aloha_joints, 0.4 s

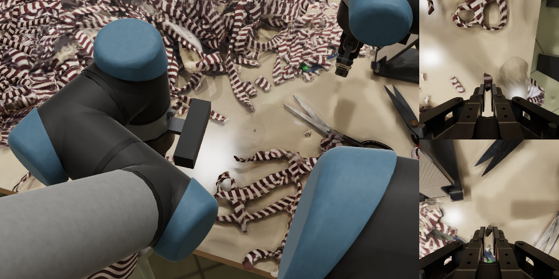R joints -175 -35 52 -107 -90 101, 809 -49 48, -1 0 -100, -99 10 1, 10. L joints -202 -77 121 -135 -90 64, 493 191 60, 0 -1 -100, -100 -6 0, 8. Camera 163 -2 768, 50 16 -85, 31 -95 0
[-3.527, -1.340, 2.115, -2.349, -1.574, 1.119, 0.09, -3.056, -0.607, 0.901, -1.859, -1.570, 1.757, 0.12]

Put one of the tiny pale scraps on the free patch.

[-3.511, -1.334, 2.106, -2.356, -1.599, 1.118, 0.00, -3.057, -0.605, 0.902, -1.864, -1.570, 1.756, 0.00]
